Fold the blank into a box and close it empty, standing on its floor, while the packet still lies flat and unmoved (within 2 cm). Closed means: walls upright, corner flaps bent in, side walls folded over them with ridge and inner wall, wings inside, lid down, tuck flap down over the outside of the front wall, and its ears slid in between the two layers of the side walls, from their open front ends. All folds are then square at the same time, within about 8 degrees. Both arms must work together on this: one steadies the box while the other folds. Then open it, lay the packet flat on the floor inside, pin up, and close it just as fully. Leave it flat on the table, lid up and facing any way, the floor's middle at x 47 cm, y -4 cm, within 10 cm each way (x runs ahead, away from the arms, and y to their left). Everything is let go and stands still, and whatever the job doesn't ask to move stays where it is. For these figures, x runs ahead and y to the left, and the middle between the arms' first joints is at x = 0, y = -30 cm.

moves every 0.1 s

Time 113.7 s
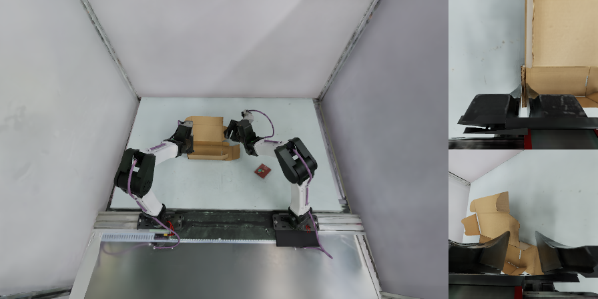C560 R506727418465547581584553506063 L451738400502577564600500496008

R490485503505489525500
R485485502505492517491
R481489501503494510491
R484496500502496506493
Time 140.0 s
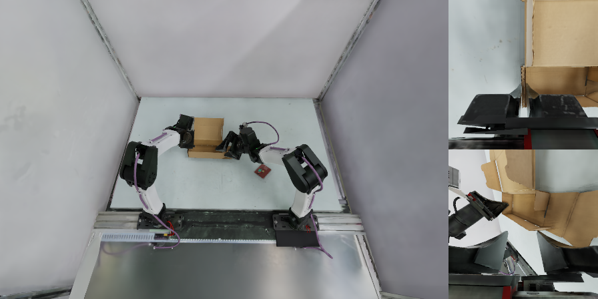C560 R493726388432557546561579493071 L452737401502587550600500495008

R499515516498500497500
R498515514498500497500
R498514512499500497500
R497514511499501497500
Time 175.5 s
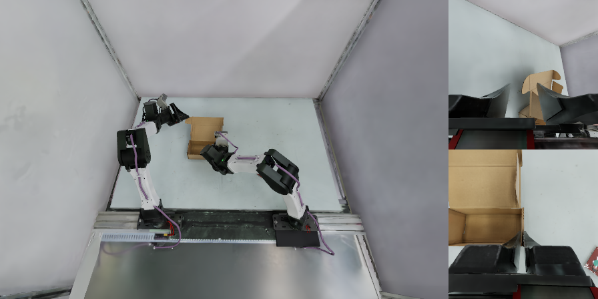C560 R495732392508550586600501491008 L445721440559538571569430479061

L513499501
L509499500
L507499500499498501500
L507498499
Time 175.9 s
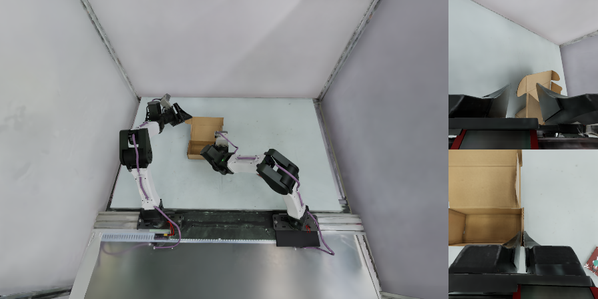C560 R495732392508550586600501491008 L448721440559539571569430480060

L508498498
L507498498
L505498498
L502499498
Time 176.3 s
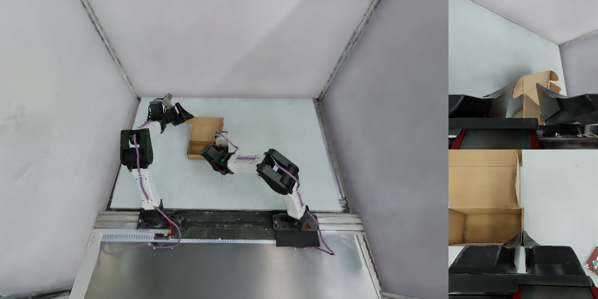C560 R495732392508550586600501491008 L451721439560539570569430480060

hold
hold
hold
hold
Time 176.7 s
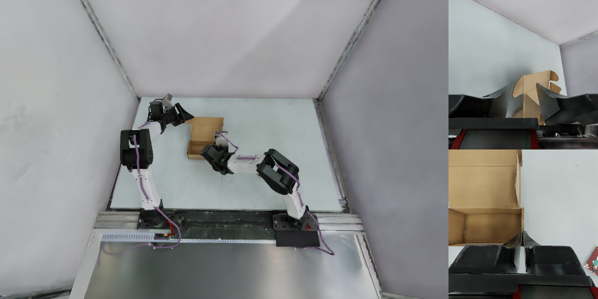C560 R495732392508550586600501491008 L450721439559539571569430481060

hold
hold
hold
hold
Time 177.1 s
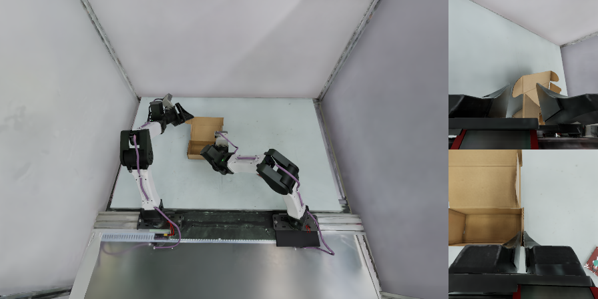C560 R495732392508550586600501491008 L451720439558539572570431482060

hold
L500501500500501500494
L500501500500501500494
L500501500500501500488
L500501500500501500488
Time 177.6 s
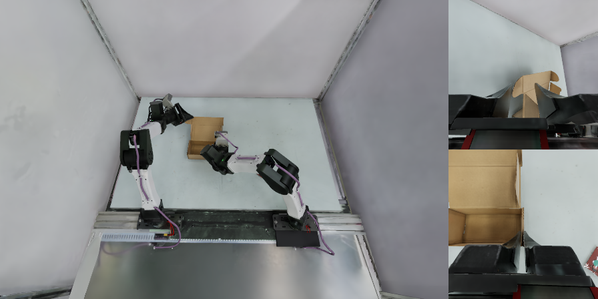C560 R495732392508550586600501491008 L451721439558539572570431482049

L500501500500501500488
L500501500500501500488
L500501500500501500488
L500501500500501499488
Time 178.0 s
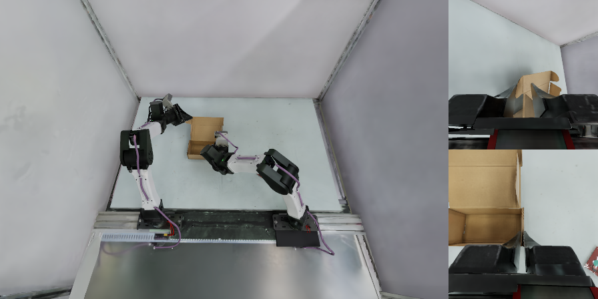C560 R495732392508550586600501491008 L451720439558539572570431482032

L500501500500501500488
L500501500500501500488
L499501501500501500488
L499501501500500500488
